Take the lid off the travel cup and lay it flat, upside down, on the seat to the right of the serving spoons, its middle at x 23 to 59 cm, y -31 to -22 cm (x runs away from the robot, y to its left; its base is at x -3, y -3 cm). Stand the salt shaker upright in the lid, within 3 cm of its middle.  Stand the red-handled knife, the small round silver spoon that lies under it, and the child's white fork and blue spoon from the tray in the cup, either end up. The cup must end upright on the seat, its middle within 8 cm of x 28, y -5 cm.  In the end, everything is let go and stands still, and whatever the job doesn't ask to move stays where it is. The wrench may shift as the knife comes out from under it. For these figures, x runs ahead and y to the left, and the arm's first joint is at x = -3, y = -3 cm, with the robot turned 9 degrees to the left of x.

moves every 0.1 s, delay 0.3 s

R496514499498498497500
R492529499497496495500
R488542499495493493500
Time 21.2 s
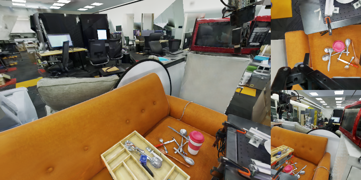C529 R625524384528595489424515437087e677456297

R488537500496494493500
R488538501496493493500
R488539502497493492500
R488542503497492492500
R491534503498493493500
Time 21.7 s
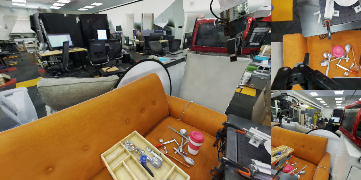C529 R623536382535593485428516432087e673454301

R491535503497493493500
R490537503497492492500
R488542503497491491500
R490534504497492493500
R489537504497492492500
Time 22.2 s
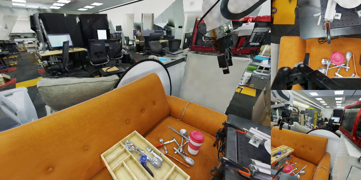C529 R619550381543588482435517426087e665452309

R489538504497492492500
R488542504496492492500
R489533504497493493500
R489535505497493493500
R487537506497493492500
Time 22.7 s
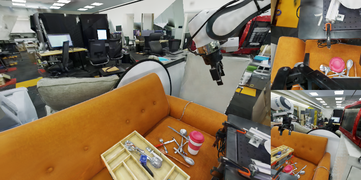C529 R615564381552583481443518420087e655452319

R484540507497492492500
R485532507498493493500
R484535507497493492500
R484537507497493492500
R482542507497493491500
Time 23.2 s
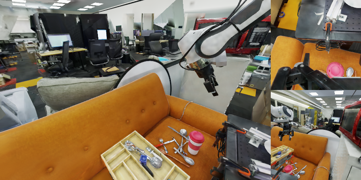C529 R612580380561577481452517414087e641455329

R485534507498494493500
R484537507498494492500
R483539508498493492500
R481543508497492491500
R484535507498494493500
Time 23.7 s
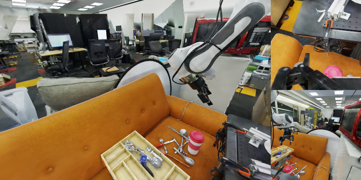C529 R609592379568571482459516410087e629461338

R483538506498494493500
R483540507498494492500
R481543507497493492500
R484535507498494493500
R484538506497494492500
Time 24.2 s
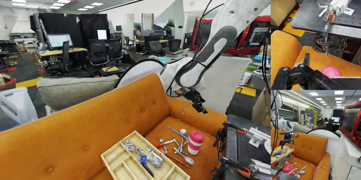C529 R605606379575564484468514406087e617471346

R484539506497493491500
R483542506496492490500
R485532505497493491500
R485534505496493491500
R484536505496493491500
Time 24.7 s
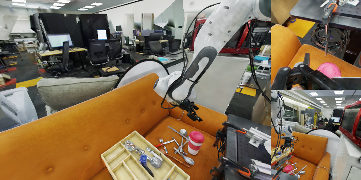C529 R601621379581557487476512404087e605484352

R483539506495492490500
R486532506496493491500
R485535506495493491500
R484537505495493490500
R483539506495492490500
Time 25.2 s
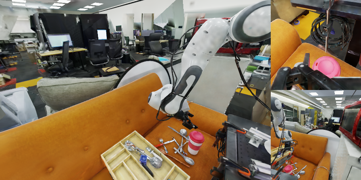C529 R597635379586549490484509402087e595500355

R485533506496493491500
R486531505496493492500
R487526506496494493500
R487522506497495493500
R488518507497496494500
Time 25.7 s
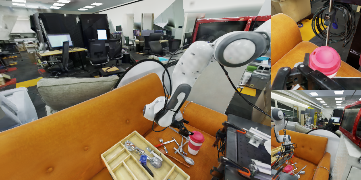C529 R593648378591541495492505400087e589518355

R490515506498496495500
R491512506498496495500
R492509506498497496500
R492508506498497496500
R493507506499497496500
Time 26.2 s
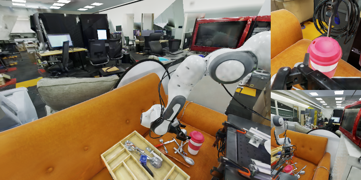C529 R591656378593537497496502400087e586530353

R493507505499497496500
R495505505499497496500
R495502505499497497500
R496499505500498497500
R497497505
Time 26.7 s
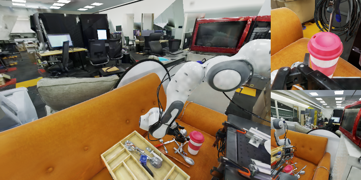C529 R590660378594535498497500400087e586536353

R497496505
R497496505
R498497504
R499499503
hold
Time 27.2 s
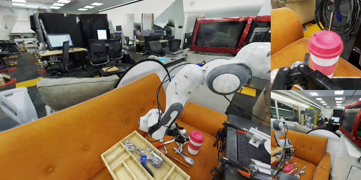C529 R589660379594533498498500400087e586539352

hold
hold
hold
hold
hold
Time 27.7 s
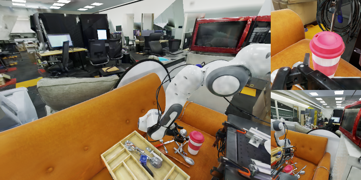C529 R589660379595532499499500400087e585541352

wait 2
R514502500499500495500
R529506500499500490500
R537509500499500487500
R540513500500500487500
R536513500500499488500
R529510500500499490500
R518506500500499493500
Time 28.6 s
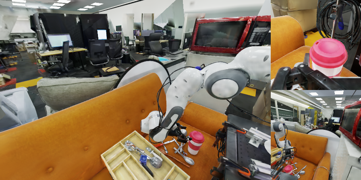C529 R598660380598522499499500400087e586544352

R513504501500500495500
R511502501500500496500
R511502501500500496500
R511503500500500497500
R510503500500500497500
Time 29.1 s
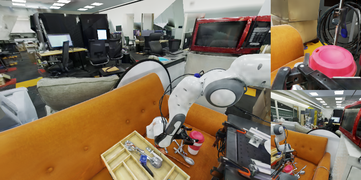C529 R607663380599512500500500400087e587551351

R510503500
R510503500500500497500
R509503499
R507502499
R504502499
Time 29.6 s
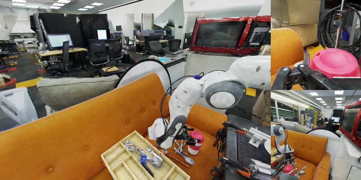C529 R610663380600508500500500400087e588553351

R502501499
hold
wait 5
R501501499500500500460
R500501499500500500460
R500501499500501500460
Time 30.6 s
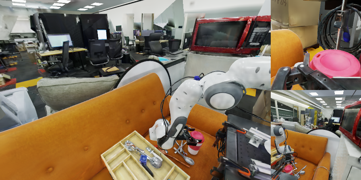C529 R612664380600507500500500400087e588554351

R500501499500501500460
R500501499500501500460
R500501499500501500460
hold
hold
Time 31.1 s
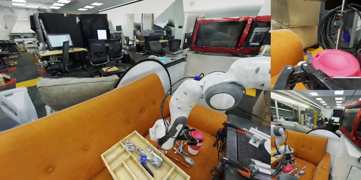C529 R612664380600506500500500400080e588554351

hold
hold
R499487499
R498474499
R493456499
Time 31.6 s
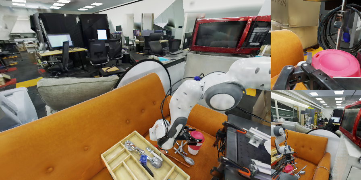C529 R612664380600506500500500400080e588553351

R489439499
R491446498523502501490
R495460497546503501490
R502475494565504500490
R507486493573504499490
R508493493578504500490
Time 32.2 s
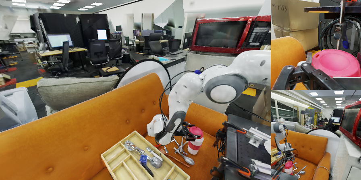C529 R607652382600507499498517402080e586546350

R506496495580503500490
R504497497581504501490
R504497498581504501490
R504499499581504502490
R504499500581504502490
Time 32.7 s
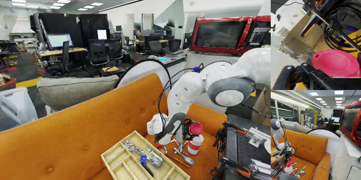C529 R608649380600505499496591458080e582543343

R504500500581504502490
R504500501581504502490
R504506516559501507490
R504511531536497511490e497490491
R505515542519494514490e498483502
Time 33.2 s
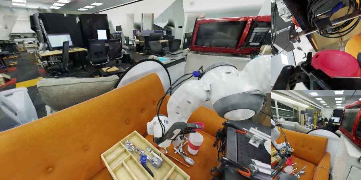C529 R608648379600504499497583555080e579545333

R505510535510495512490
R505508538507494513490
R504508540505493514490
R503509544505492515490
R503503534503494512490
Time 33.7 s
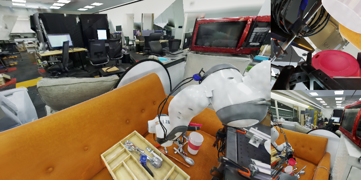C529 R608655391599515509484561578080e579546330

R503503535503494513490
R502505537503493514490e500474512
R502507543504492516490e500474514
R503503533503494513490
R503503534502494513490
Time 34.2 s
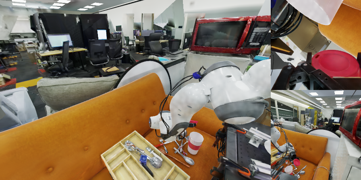C529 R609661405594527520468554578080e579545332

R502504536502493514490
R501506541503492515490
R502502532503494513490
R503504534503494513490
R502507537503492514490
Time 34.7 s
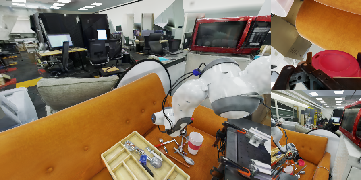C529 R609667420586540531452546575080e580543336

R502510542503491515490e505490518
R503506533503493512490e504490517
R504512532503493512490
R502518532503492514490
R501524534504490515490
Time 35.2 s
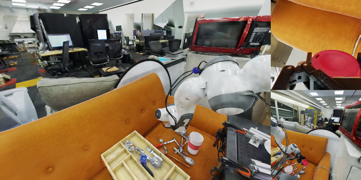C529 R609673433576551540439535571080e581543340

R502530533504490515490
R503534531505489515490
R501537530505489515490
R498527524504491511490e511523512
R496528523504492510490e513524514
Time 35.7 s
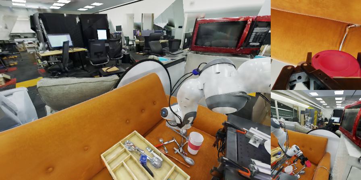C529 R610683443563561549428522565080e584549346

R493527521503493510490
R492526522503494510490
R493523521502494509490
R494520517502495507490
R494516514502497505490
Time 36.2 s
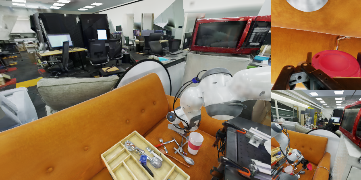C529 R611696448551565556420511560080e588559349

R493512512501498504490
R494509510500499503490
R496507508
R498507507
R498508506
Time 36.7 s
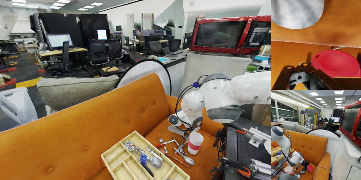C529 R610704450546566559418507556080e593565352

R499508505
R499505505
R499501505
R500499505
R499498504
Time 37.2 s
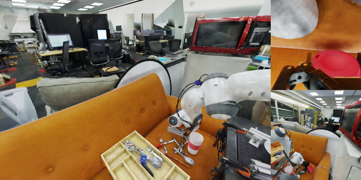C529 R609707451546567559418506556080e596565357

R500498503
R500498502
R501498502
R500498502
R499498501
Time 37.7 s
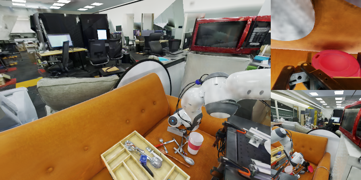C529 R609707452545567559418506556080e597566358

R499498500
R499498500
R499498499
R499498499
hold
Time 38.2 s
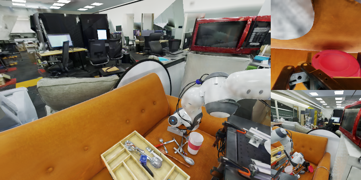C529 R609707452545567559418506557080e597565359

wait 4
R502499499
R502500499
R502500499
R502499499
R502499499
hold
hold
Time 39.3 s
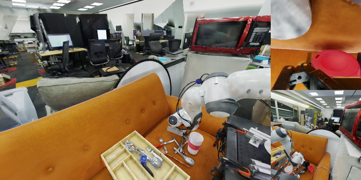C529 R609707452545567559418505557080e597565359

hold
hold
hold
R499500500501500500514
R499500500501500500508
R499500500501500500508
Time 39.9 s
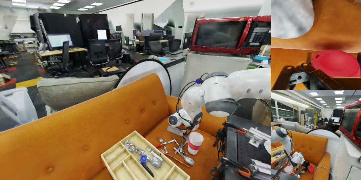C529 R609707452545567559418506557080e597565359

hold
hold
hold
hold
hold
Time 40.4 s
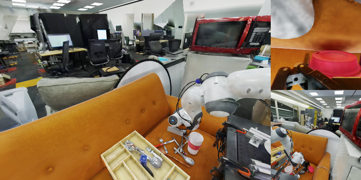C529 R609707452545567559418506557088e597565359

hold
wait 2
R493498493
R487496485
R482486476
R480476470
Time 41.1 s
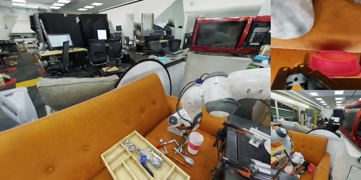C529 R608707451545567559418505557088e595564358

R477464463497501501469
R475456458495502503469e471439483
R475459455491503507472
R476466454487505510482
R480474456486505511492
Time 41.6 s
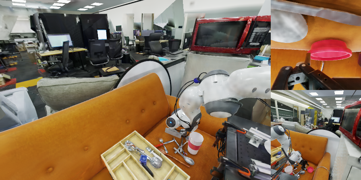C529 R597700441543568559417504556069e590555353

R481480457484505512500
R481483458483505513500
R480485460483504513500
R479484462483504513500e509459518
R478484463484504514500
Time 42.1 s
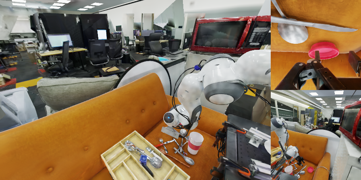C529 R587692427537579549419502559055e586540352

R478484463484504513500
R478484463484505513500
R477484462484505514500
R477484465485505514500
R478485465485506514500
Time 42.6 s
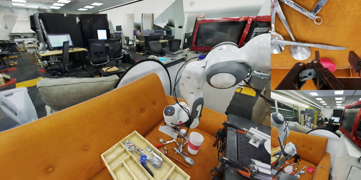C529 R577688413527590534421500562055e588527357

R478486465485506514500
R478487466485505513500
R478490466485505513500
R477493466485506514500
R479497468486506513500
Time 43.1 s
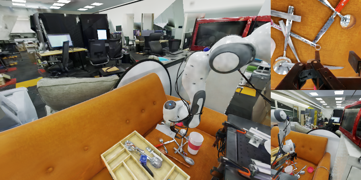C529 R565684399513598517424499565055e594519364

R479502468486506514500
R478506468486506513500
R479509470487506513500
R486511480490505510500
R489514484491505509500
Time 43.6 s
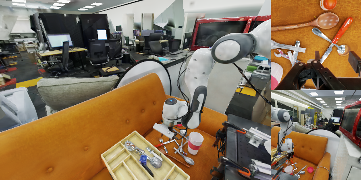C529 R554681385500600500427500568055e601518371

R491515487492505508500
R490515489493505508500
R490515492494505508500
R491515495495505507500
R492515497495505506500
